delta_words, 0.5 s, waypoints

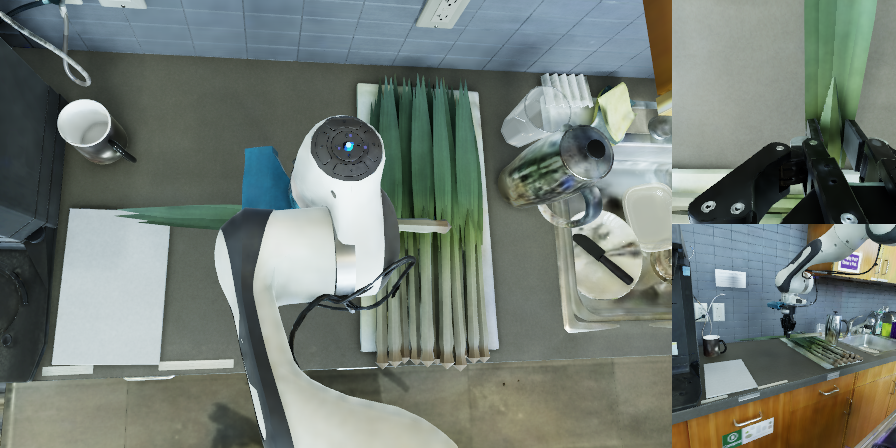R 61 748 143, -1 100 -2, 1 2 100, 23. Camera 998, 14 97 18, 99 -14 0

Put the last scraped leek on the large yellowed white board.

R right 71 up 6 near 7 tipaway 1 cw 40 tipright 1 close 23
